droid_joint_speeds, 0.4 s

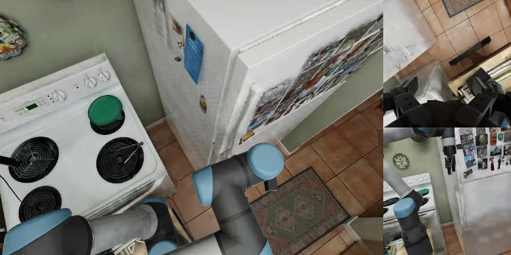R joints -207 -114 110 -83 -89 21, 332 -12 346, -4 4 -100, -73 -68 0, 85. Camera 152 13 1058, 30 28 -91, 67 -74 0

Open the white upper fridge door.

[-0.36, 0.18, -0.06, 0.22, 0.70, 0.55, 0.21]
